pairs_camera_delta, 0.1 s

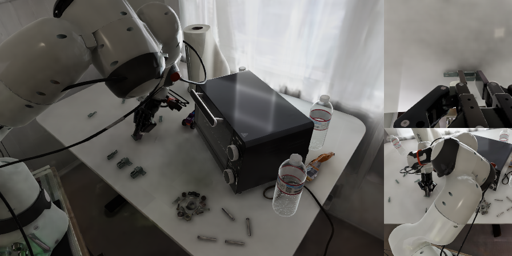R -207 26 1006, -40 87 28, 57 47 -67, 21. Camera 647, -9 -78 -62

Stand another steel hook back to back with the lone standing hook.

position x=-2 y=-9 z=-8 rotation rx=-0.6 ry=+0.9 rz=-0.2 grip=-21
